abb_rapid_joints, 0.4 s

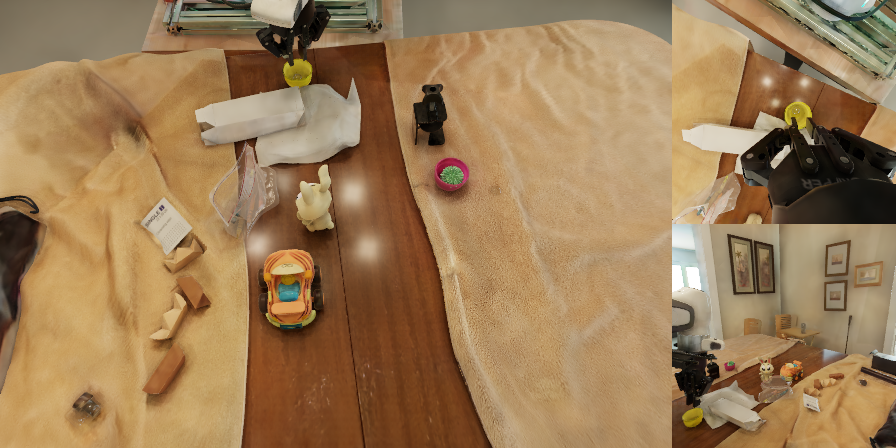R joints 16 -14 -3 -167 -3 143 -13, 285 68 76, -17 -5 -98, -49 87 4, 24. Camera 950 151 685, -45 -1 -89, 0 100 -1
MoveAbsJ [16.3,-14.0,-3.4,-166.6,-2.8,142.6,-12.9], vmax, fine, tool0;
g_MoveTo 23.5;

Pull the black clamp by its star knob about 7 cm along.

MoveAbsJ [28.9,-21.4,-10.0,-158.8,-0.6,133.1,-55.3], vmax, fine, tool0;
g_MoveTo 37.3;
